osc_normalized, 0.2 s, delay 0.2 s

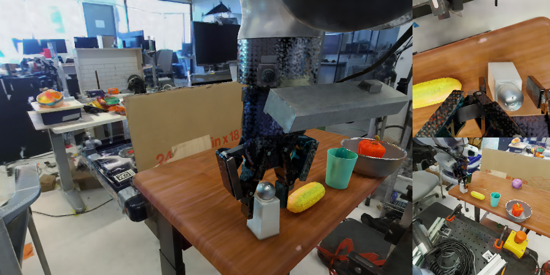R 457 202 45, 0 0 -100, 22 98 0, 53. Camera 275 431 253, 76 -55 -35, -59 -81 -1

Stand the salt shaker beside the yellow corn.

[0.004, -0.001, 0.172, 0.000, 0.000, 0.000, -0.27]
